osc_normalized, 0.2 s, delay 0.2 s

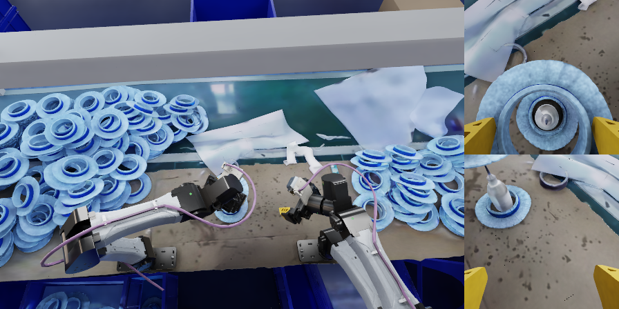R 156 -184 129, 44 65 -62, 82 -57 0, 89. L 186 14 167, 53 -33 -78, -57 -82 -4, 77. Camera -117 0 956, 48 0 -88, -5 -100 -2

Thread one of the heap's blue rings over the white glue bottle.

[0.000, 0.000, 0.000, 0.000, 0.000, 0.000, -0.92, 0.000, -0.001, 0.003, 0.004, -0.001, 0.002, -0.43]
